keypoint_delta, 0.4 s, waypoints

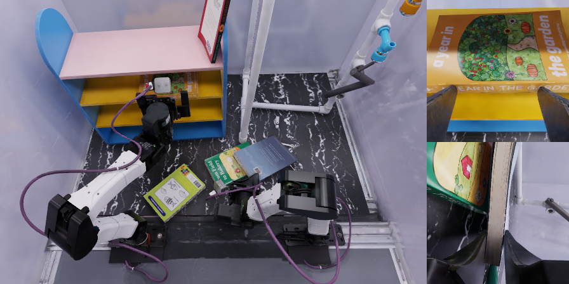R 129 913 381, 11 23 97, 15 -96 22, 19. L -168 663 558, -6 8 100, 100 1 6, 97. Camera 963, -2 86 51, 100 3 0

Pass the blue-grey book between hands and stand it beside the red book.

R498465495505472507498509497 L501500448508488499500514502
